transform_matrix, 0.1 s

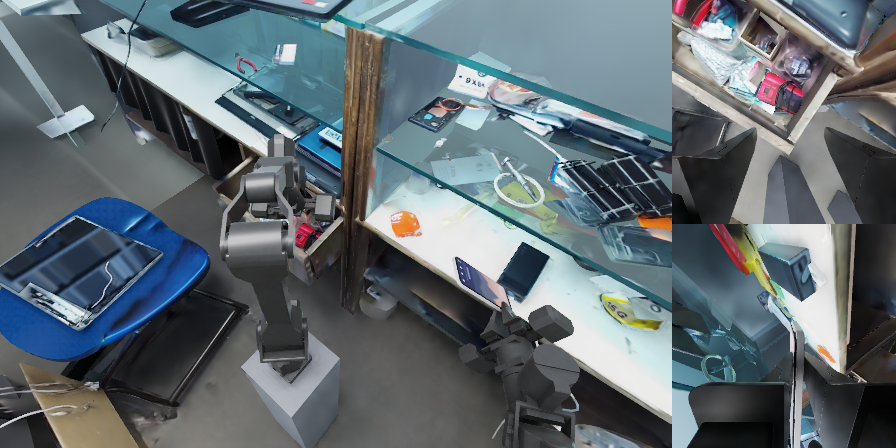R 307 -47 498, 83 50 -24, -46 37 -81, 6. L 254 428 441, 34 13 -93, 53 -84 8, 63. Camera -118 4 1126, 47 39 -79, 64 -77 0
right matrix: 0.313 -0.457 0.833 0.307 -0.783 0.372 0.499 -0.047 -0.537 -0.808 -0.241 0.498; gripper: 0.006
left matrix: 0.775 0.531 0.343 0.254 0.521 -0.844 0.131 0.428 0.358 0.077 -0.930 0.441; gripper: 0.063

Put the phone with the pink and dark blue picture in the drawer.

right matrix: 0.418 -0.547 0.725 0.303 -0.649 0.379 0.660 0.006 -0.636 -0.746 -0.197 0.495; gripper: 0.000
left matrix: 0.605 0.660 0.445 0.244 0.687 -0.716 0.127 0.372 0.402 0.229 -0.886 0.471; gripper: 0.075
